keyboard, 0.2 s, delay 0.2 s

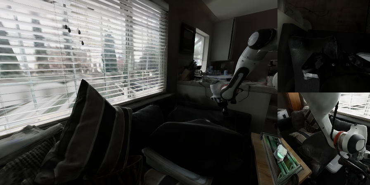R 795 447 952, 44 90 -1, -56 26 -79, 60. Camera 858, 0 22 98, 100 2 0

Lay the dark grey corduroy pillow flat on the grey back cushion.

> a17 r25 w8 k2 e1 j8
